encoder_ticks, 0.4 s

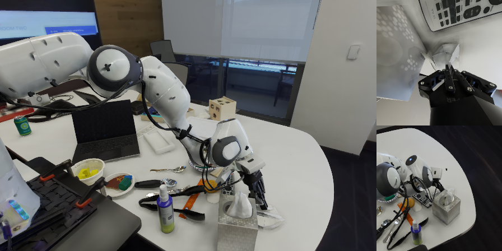R joints -24 76 -26 -74 -9 161 65, 518 -570 39, -5 -49 -87, 99 5 -9, 9. Camera -59 -620 646, 75 48 -46, 53 -85 -2
1772,2915,1750,1210,1941,3881,2792,9

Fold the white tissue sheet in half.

1778,2914,1746,1207,1941,3879,2796,0
